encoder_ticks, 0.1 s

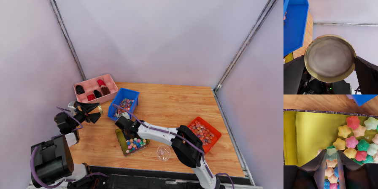R joints 62 127 96 -32 14 24, 262 126 39, 43 28 -86, 56 -83 1, 21. L joints 29 81 24 56 62 -90, 332 301 213, 85 -53 -1, 2 1 100, 85. Camera -92 31 849, 66 3 -75, 7 -100 2
2751,3490,3144,1688,2211,2324,21,2383,2969,2320,2684,2750,1025,85

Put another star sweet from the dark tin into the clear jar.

2750,3482,3156,1656,2210,2323,0,2383,2969,2320,2684,2750,1025,72
